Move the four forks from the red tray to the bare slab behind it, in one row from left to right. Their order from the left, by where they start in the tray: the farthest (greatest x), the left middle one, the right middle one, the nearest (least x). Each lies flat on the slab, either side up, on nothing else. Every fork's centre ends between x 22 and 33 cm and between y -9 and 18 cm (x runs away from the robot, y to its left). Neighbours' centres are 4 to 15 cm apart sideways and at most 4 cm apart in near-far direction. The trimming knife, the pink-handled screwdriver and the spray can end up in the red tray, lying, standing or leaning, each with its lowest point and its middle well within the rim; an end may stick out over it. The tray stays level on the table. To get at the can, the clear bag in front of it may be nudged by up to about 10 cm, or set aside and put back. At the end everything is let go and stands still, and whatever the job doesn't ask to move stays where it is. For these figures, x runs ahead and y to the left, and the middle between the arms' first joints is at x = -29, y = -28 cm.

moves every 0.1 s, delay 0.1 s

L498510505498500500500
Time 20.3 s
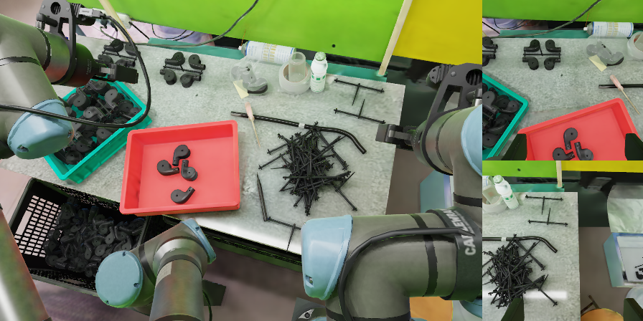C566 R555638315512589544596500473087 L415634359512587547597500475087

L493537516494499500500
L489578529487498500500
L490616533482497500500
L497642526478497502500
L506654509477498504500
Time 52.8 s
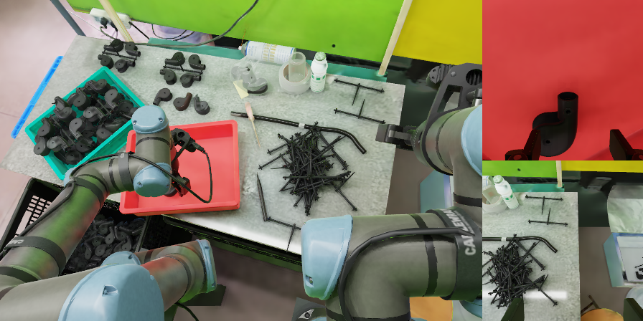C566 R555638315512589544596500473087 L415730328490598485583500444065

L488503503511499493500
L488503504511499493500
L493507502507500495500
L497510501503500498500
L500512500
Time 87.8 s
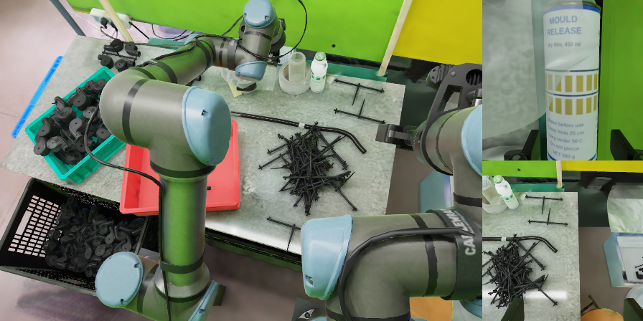C566 R555638315512589544596500473087 L496726445512591540527458586066

L500503500
L500503500
hold
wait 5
L497502501502500499500
L495503502503500499500
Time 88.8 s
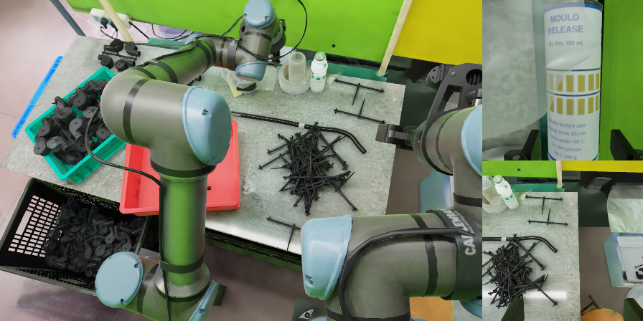C566 R555638315512589544596500473087 L497727445512591540528458586066

L493505504504500498500
L493504504504500499500
L496507504
L499508505
L501510506
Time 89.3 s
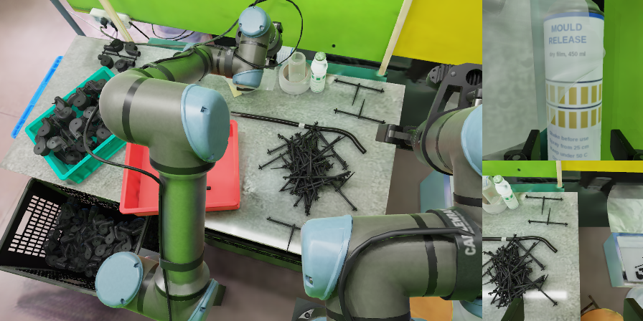C566 R555638315512589544596500473087 L494729446514588545527453584066

L501509506
L501509506
L501508506
L502505508
L502502509
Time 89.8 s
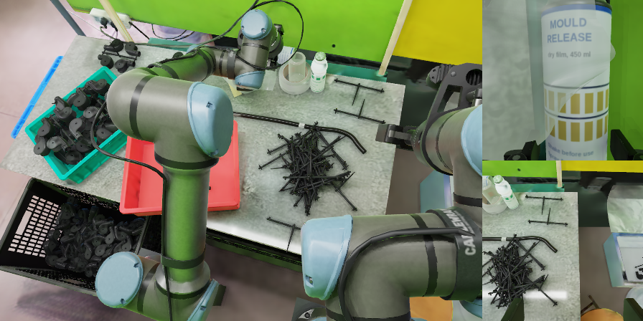C566 R555638315512589544596500473087 L495734449514588545527453584066

L502500508
L501500505
L500500502
L500503502
L500505503
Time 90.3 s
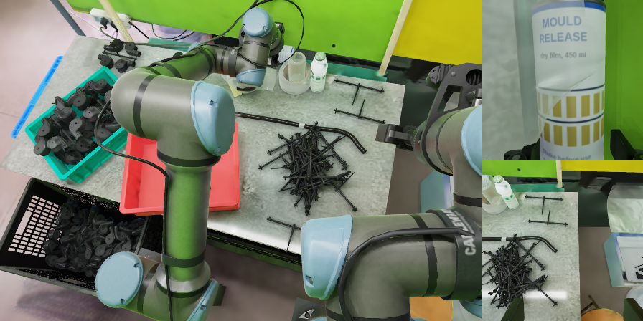C566 R555638315512589544596500473087 L496735451514588545527453584066

L501504503
L500502503
L500502502
L500502502
hold
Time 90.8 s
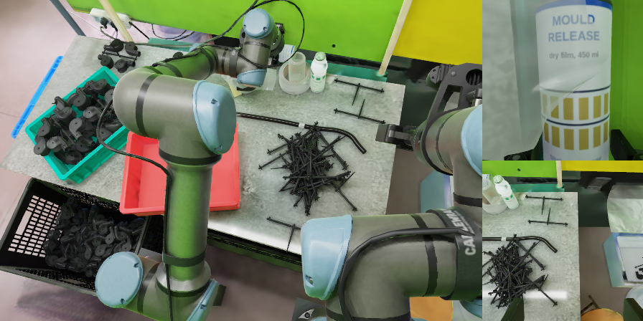C566 R555638315512589544596500473087 L496736452514588545527453584066

L500501500500500500460
L500501500499500500460
L500501500500500500460
L500501500500500500460
L499501500500500500460
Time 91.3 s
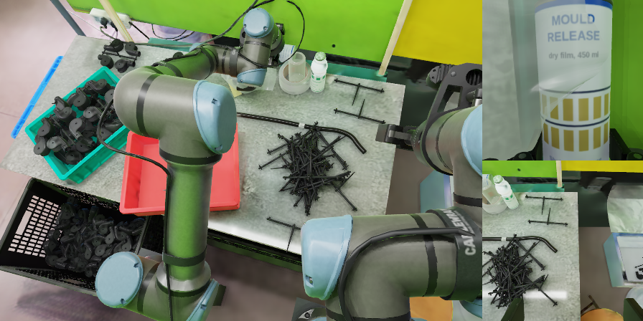C566 R555638315512589544596500473087 L496736452514588545527453584060

L499501500499500500460
L499496499
L499492499
L499488499
L500484500
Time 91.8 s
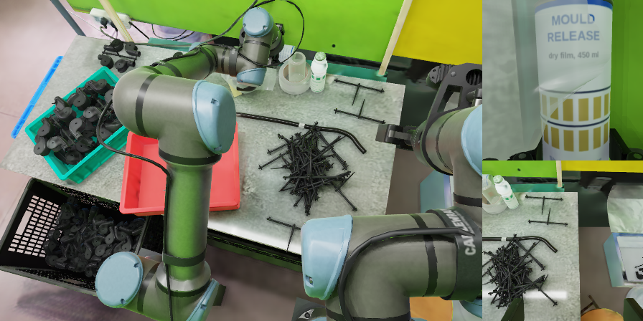C566 R555638315512589544596500473087 L496736452514589544527454585060

L500487501
L500491501
L500495501
L500495501
L500495501
L500495501
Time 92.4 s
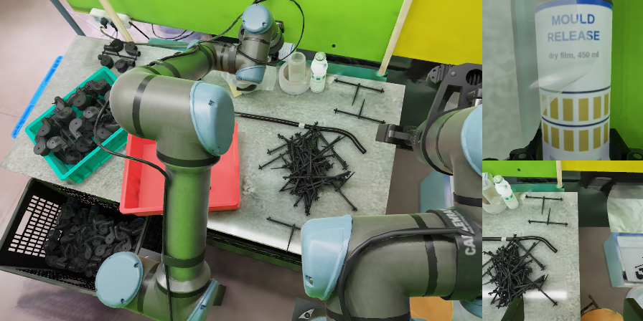C566 R555638315512589544596500473087 L496733452514589544527454585060

L500497501
L500498501
hold
hold
L504488497501498496490
L511460487503493486490
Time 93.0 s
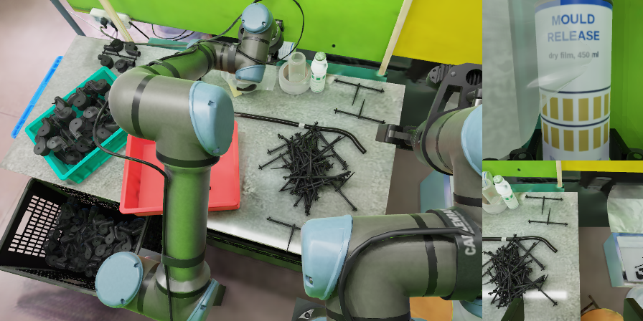C566 R555638315512589544596500473087 L496732452514588544527453584060

L519426473504487474490
L523405460503485466490
L521408456501488467490
L514435465500492476490
L506470483500497489490
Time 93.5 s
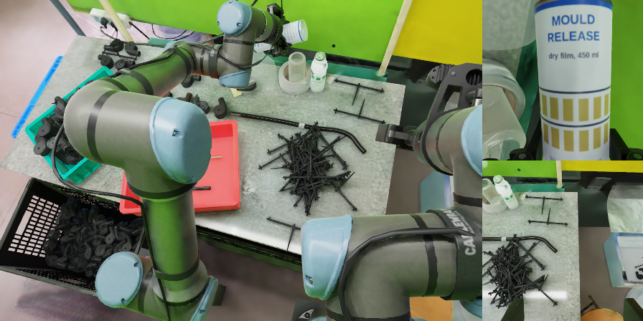C566 R555638315512589544596500473087 L504698438540575553490446584060

L502494496
hold
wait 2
L494501496499499501490
L476500485497498505490
L451499467493496509490
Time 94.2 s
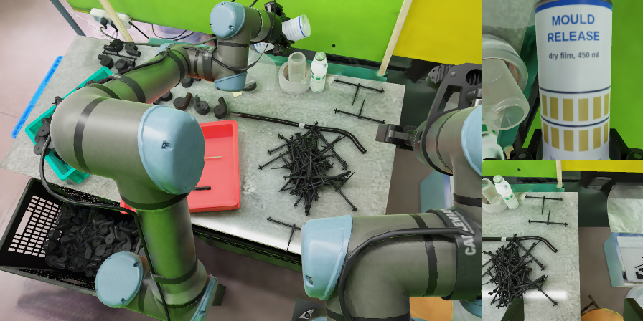C566 R555638315512589544596500473087 L504694434542573553486447584060

L428498447490496514490
L414502426487495516490
L407508408485496518490
L407516393483497518490
L414521386482498517490
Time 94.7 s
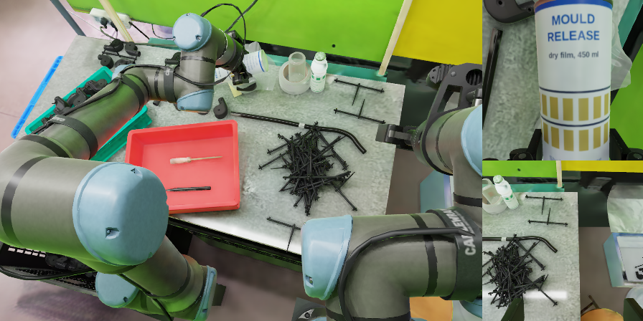C566 R555638315512589544596500473087 L469696403520590539490462592060

L426525387483499515490
L441525398485500513490
L456523418487501510490
L474515447492500506490
L489507477496500502490
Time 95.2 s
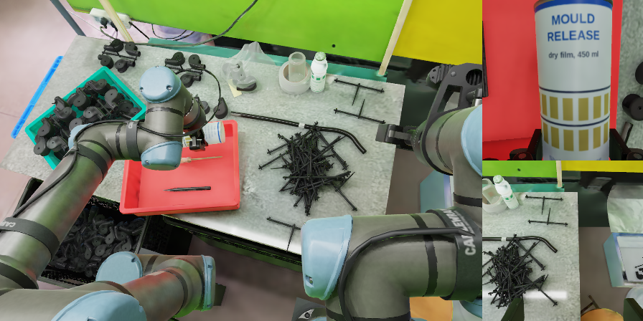C566 R555638315512589544596500473087 L441707357500599516496484599060

L498502494
hold
hold
hold
L495513494
L486540481
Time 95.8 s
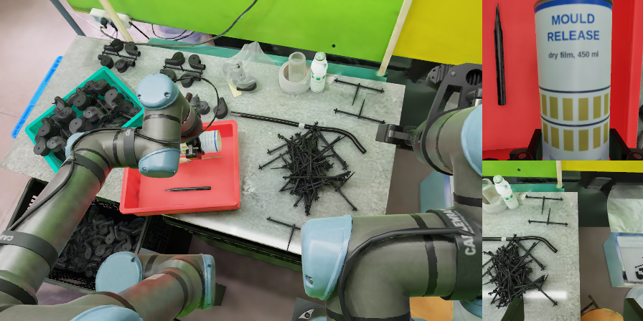C566 R555638315512589544596500473087 L439708354499599514496486599060

L479562466
L482555466
L491528480
L497507495
hold
